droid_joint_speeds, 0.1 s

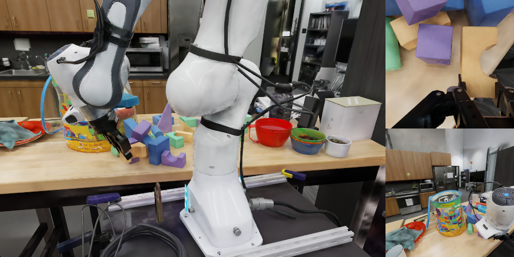R joints 30 -13 26 -164 -22 138 -43, 221 210 63, 18 -36 -92, -89 -45 0, 33. Camera -494 203 421, 89 -26 -37, -28 -96 0

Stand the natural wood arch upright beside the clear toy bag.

[-0.13, 0.27, 0.05, 0.69, 0.25, -0.64, 0.66, 1.00]
